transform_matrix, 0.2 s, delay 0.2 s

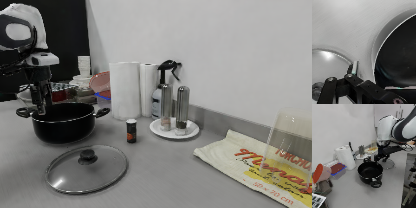R 457 150 148, 3 -1 -100, 52 85 1, 88. Camera 268 -605 399, 67 68 -31, 71 -70 2
matrix: -0.853 0.521 0.034 0.457 0.521 0.853 -0.010 0.150 -0.034 0.010 -0.999 0.148; gripper: 0.088

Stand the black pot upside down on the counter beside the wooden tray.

matrix: -0.808 0.586 0.053 0.437 0.585 0.810 -0.047 0.207 -0.070 -0.007 -0.998 0.158
